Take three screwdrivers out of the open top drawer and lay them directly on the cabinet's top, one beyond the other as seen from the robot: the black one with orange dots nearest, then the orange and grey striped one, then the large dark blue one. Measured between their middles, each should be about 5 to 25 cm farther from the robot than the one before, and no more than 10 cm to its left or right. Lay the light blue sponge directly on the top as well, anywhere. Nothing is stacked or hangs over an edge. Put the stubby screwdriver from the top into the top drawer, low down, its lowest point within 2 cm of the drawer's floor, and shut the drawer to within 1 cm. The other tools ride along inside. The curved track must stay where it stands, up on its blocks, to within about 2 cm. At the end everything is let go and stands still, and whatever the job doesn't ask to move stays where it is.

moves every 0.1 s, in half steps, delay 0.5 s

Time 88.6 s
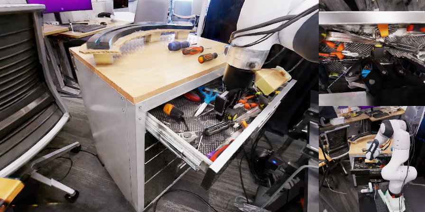C537 R557580344500600500423500436047e629426328

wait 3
R503478500
R503460500
R507414498
R515374497
R565382480
R611404463
R662444445502496494500
R692472435504494495500
R701486437507494495500
R694490442507494498500
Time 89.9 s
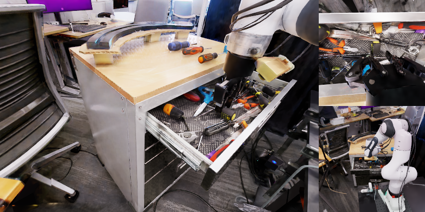C537 R554568344498600499422497437047e635421321

R645514465510494500500
R598538486510496503500
R549554506508496503500
R516566512
R495554516
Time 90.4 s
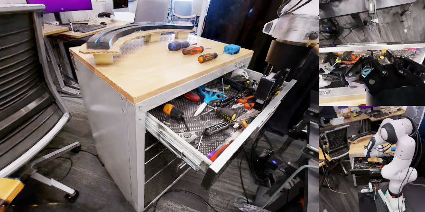C537 R582563331501600496423498436047e648413300

R483542518494500501500
R473528517492502501500
R467516519494502501500
R467510522
R469508524
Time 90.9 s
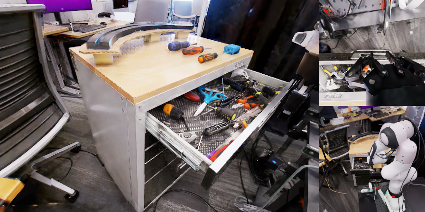C537 R594569332500600503425502434047e651412294

R466508529498502503500
R460508537499502504500
R445508556503502510500
R432508569507502513500
R419506586511502519500
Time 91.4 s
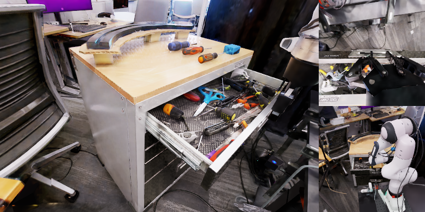C537 R590571336500600502425502434047e646413304

R410506594512502520500
R406506599514502521500
R405506601514502521500
R405506601515502520500
R403508602516502518500
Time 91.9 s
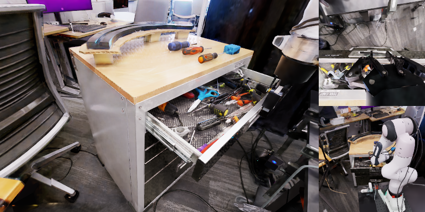C537 R584572342497600508426503433047e644415311

R403508602516502518500
R405508601519500518500
R416512589513500513500
R425512578508500509500
R432512569503500505500
